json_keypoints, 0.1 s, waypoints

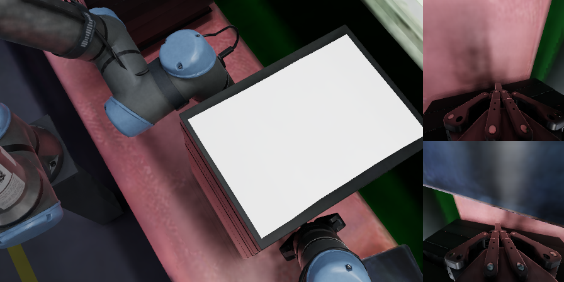R 423 -110 40, 27 23 -94, -96 2 -27, 0. L 432 126 40, 27 -24 -93, 96 -3 29, 0. Camera 219 -84 831, 17 28 -95, 85 -53 0
{"right": {"points": [390.4, -137.1, 152.7, 432.2, -110.3, 43.0, 412.8, -109.8, 37.6]}, "left": {"points": [398.9, 155.5, 151.8, 441.2, 125.8, 43.0, 422.1, 126.4, 37.3]}}

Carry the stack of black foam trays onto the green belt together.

{"right": {"points": [407.6, -137.5, 155.3, 449.6, -109.2, 46.0, 430.0, -108.8, 40.5]}, "left": {"points": [411.9, 151.7, 152.1, 454.1, 120.8, 43.6, 434.8, 121.8, 37.7]}}
